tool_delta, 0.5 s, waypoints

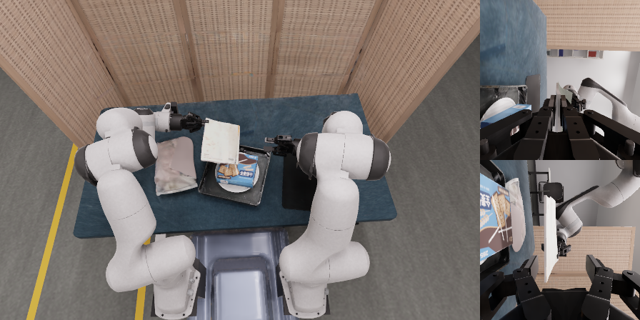R 96 1008 614, -99 -3 11, 3 -100 -1, 59. L -172 1024 738, 99 11 2, 11 -99 2, 6. Camera 1209, -2 88 47, 100 2 0

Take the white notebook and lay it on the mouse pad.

R499497517504499500501 L491513535490501501494
